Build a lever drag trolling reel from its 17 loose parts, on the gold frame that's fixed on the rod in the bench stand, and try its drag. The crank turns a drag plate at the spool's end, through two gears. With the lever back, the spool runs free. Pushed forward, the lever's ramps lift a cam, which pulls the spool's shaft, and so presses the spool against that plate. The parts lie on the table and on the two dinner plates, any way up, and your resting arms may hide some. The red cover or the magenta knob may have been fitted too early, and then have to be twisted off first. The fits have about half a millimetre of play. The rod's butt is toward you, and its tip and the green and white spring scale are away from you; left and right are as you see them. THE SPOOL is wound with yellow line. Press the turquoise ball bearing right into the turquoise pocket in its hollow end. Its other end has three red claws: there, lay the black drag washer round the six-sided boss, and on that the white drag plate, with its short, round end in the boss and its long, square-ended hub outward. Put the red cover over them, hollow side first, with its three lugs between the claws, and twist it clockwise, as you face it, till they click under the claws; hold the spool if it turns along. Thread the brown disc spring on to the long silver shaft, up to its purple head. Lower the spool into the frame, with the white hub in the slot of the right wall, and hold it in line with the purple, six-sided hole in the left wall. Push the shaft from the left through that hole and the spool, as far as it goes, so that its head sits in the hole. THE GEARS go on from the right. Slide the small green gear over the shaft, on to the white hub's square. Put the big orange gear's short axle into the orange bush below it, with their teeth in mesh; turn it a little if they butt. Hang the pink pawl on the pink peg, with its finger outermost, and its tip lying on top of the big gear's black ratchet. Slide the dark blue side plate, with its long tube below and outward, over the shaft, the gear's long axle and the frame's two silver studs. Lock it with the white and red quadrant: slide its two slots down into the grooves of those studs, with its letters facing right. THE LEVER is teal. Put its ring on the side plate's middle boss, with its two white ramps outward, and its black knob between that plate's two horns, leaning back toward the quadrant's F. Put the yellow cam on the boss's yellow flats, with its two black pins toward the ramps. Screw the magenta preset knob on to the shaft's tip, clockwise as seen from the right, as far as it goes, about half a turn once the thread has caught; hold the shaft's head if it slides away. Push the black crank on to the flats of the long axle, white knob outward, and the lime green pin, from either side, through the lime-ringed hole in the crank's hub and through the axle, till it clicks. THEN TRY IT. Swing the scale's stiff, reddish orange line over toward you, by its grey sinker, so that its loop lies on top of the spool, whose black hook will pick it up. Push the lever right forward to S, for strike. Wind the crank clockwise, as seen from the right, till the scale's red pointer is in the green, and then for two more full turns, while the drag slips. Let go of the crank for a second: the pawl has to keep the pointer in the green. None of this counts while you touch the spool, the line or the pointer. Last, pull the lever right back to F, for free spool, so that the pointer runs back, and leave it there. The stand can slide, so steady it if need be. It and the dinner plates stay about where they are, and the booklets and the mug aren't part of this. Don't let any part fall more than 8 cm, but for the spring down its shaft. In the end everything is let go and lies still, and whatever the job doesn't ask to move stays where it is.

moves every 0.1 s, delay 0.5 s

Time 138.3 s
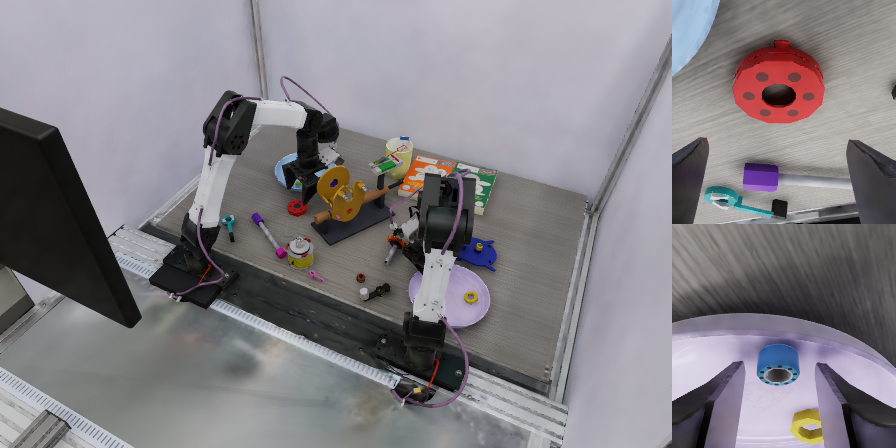C544 R565758454499600501576500565041 L479745526500600504556504417077

R501499502
R501499502
R501499502
R500499502
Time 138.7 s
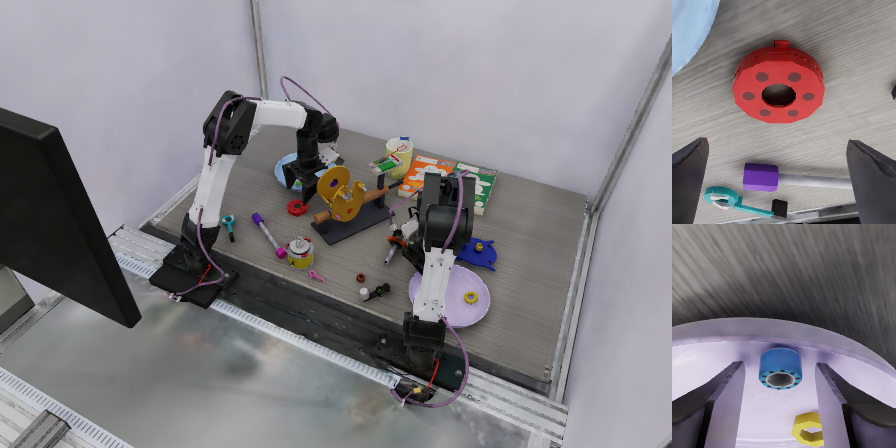C544 R565758453499600500575501566041 L479745526500600504556504417077

R500499502
R500498502
R500498502
R500499501
R500499500
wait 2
R500500499500499499460
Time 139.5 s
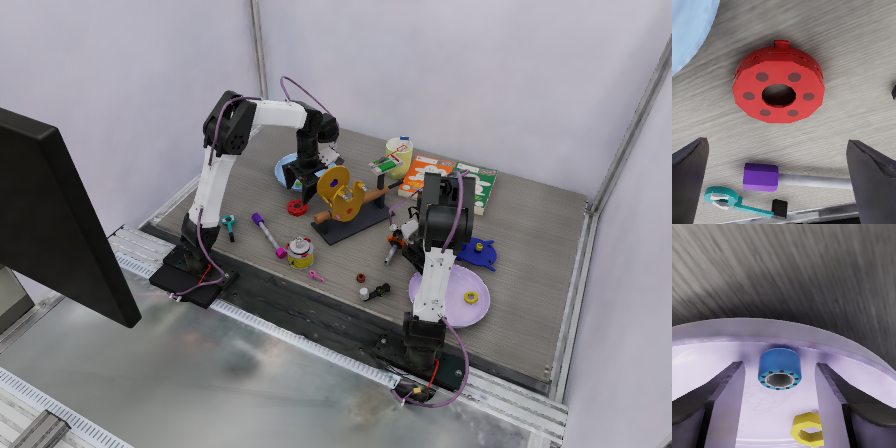C544 R565758454499600500575501566041 L479745526500600504556504417077

R500500499500499499460
R501500499500500499474
R501500499500500500478
R501500499500500500478
R501500499500500500478
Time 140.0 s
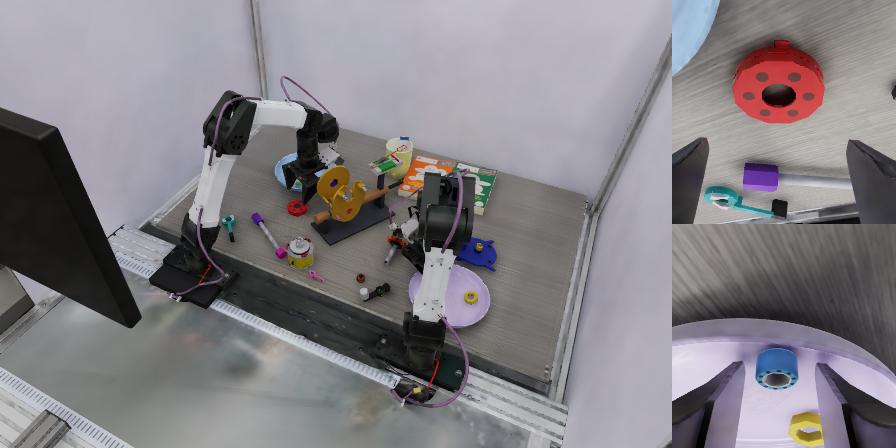C544 R565758454499600500575501566027 L479745526500600504556504417077

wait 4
R499486497499498500490
R497473494498496500490
R489466498499489500490
R481464502501482500490
R473475503500476500490
R470484500499474500490
